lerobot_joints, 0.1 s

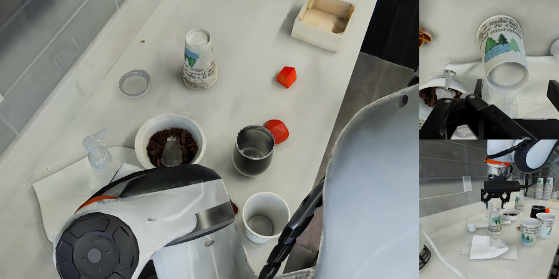R joints 33 -7 -4 -143 -33 144 88, 465 201 153, 33 -18 -93, 56 83 4, 76. Camera 242 255 789, 27 -38 -88, -81 -58 0
{"j1.pos": 32.9, "j2.pos": -7.0, "j3.pos": -4.4, "j4.pos": -143.0, "j5.pos": -32.8, "j6.pos": 144.2, "j7.pos": 87.6, "grip.pos": 86}

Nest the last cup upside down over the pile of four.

{"j1.pos": 32.3, "j2.pos": -4.2, "j3.pos": -4.7, "j4.pos": -141.3, "j5.pos": -33.7, "j6.pos": 143.5, "j7.pos": 87.5, "grip.pos": 87}
